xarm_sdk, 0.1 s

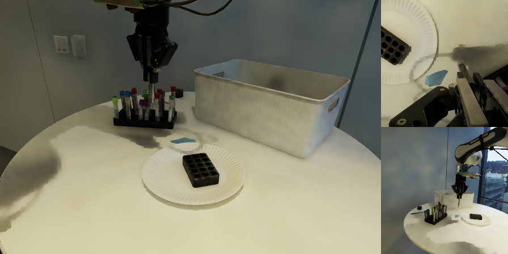R 449 -47 188, -2 5 -100, 25 97 4, 16. Camera -57 -355 346, 83 34 -44, 39 -92 3
arm.set_servo_cartesian([449.5, -46.7, 188.4, 177.6, -2.0, 165.7])
arm.set_gripper_position(158)

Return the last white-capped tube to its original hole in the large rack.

arm.set_servo_cartesian([473.6, -6.0, 198.5, 178.1, -1.8, 174.1])
arm.set_gripper_position(1)
